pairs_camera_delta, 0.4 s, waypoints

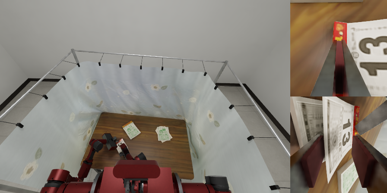R -206 488 1152, -43 0 90, -34 -92 -17, 31. L -269 441 1223, 51 26 82, 58 60 -55, 0. Camera 1236, 3 -69 -72

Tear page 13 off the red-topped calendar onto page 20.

R: position x=-1 y=-6 z=-2 rotation rx=+2.8 ry=-1.4 rz=+1.4 grip=-1 | L: position x=-1 y=+2 z=+1 rotation rx=-0.8 ry=-0.6 rz=+0.4
